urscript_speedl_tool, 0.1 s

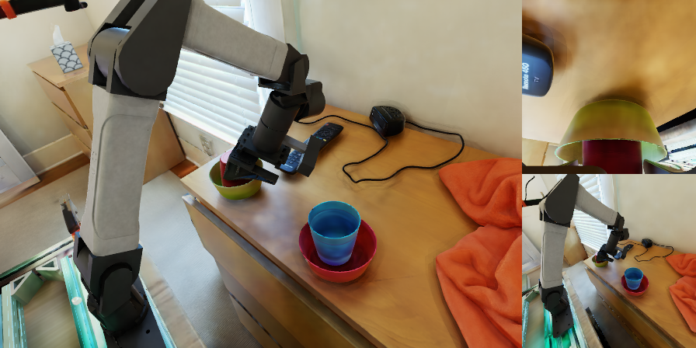R -124 389 543, -46 88 14, -30 0 -95, 74. Camera 453, -10 61 78, 99 17 0

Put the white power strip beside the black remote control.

speedl(in_tool([-0.043, 0.017, -0.052, -0.08, -0.05, 0.05]), a=5)
rq_move(0)
